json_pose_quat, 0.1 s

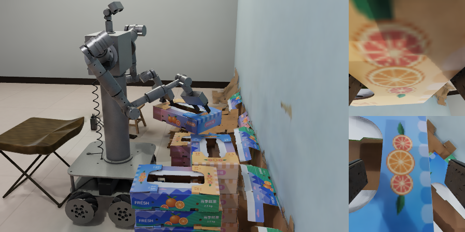R 501 57 635, 47 42 -78, 77 -62 14, 78. L 262 287 590, 31 40 -86, -78 62 0, 66. Camera 504 -1775 1261, -9 93 -34, 99 10 0
{"right": {"position": [0.501, 0.057, 0.635], "rotation": [0.084, -0.839, -0.429, -0.324], "gripper": 0.078}, "left": {"position": [0.262, 0.287, 0.590], "rotation": [0.235, -0.420, 0.869, 0.115], "gripper": 0.066}}

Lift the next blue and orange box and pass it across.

{"right": {"position": [0.509, 0.058, 0.625], "rotation": [0.083, -0.838, -0.429, -0.326]}, "left": {"gripper": 0.054}}
